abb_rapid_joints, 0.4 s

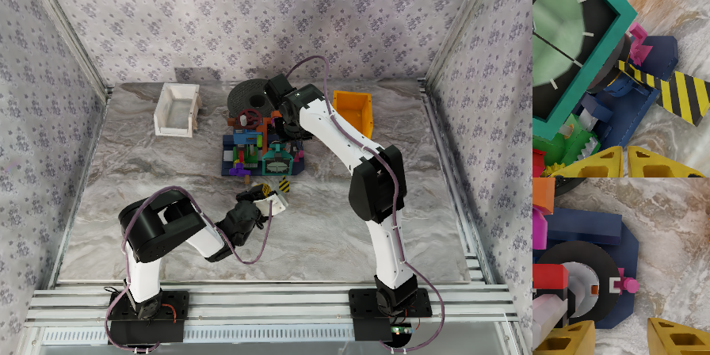R joints 33 124 117 -67 16 23, 430 -82 143, 37 -9 -93, 9 -99 13, 26. L joints -57 110 29 63 -30 37, 303 6 67, 87 -41 -27, -47 -55 -69, 0. Camera -161 -6 947, 49 1 -87, -1 -100 -1
T_ROB_R: MoveAbsJ [32.8,123.8,117.1,-67.1,15.5,22.8], vmax, fine, tool0;
T_ROB_R: g_MoveTo 26.4;
T_ROB_L: MoveAbsJ [-57.4,110.3,29.2,63.2,-29.6,36.6], vmax, fine, tool0;
T_ROB_L: g_MoveTo 0.0;

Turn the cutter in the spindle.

T_ROB_R: MoveAbsJ [36.0,128.0,126.2,-70.2,19.8,42.0], vmax, fine, tool0;
T_ROB_R: g_MoveTo 26.7;
T_ROB_L: MoveAbsJ [-57.4,110.7,29.3,64.2,-29.4,36.6], vmax, fine, tool0;
